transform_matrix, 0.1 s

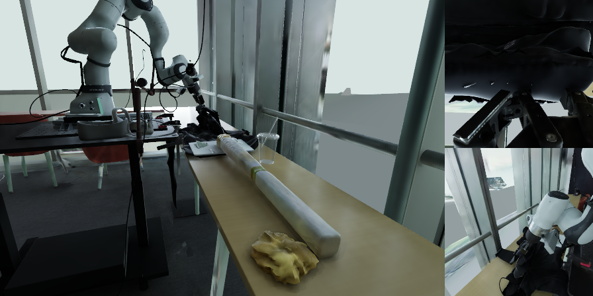R 557 255 184, 44 5 -90, -9 100 1, 38. Camera 258 -1316 372, 25 93 -28, 96 -26 0
matrix: -0.893 -0.092 0.440 0.557 -0.079 0.996 0.049 0.255 -0.443 0.009 -0.897 0.184; gripper: 0.038

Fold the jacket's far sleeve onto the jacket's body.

matrix: -0.883 -0.093 0.461 0.569 -0.086 0.996 0.038 0.255 -0.462 -0.006 -0.887 0.149; gripper: 0.000
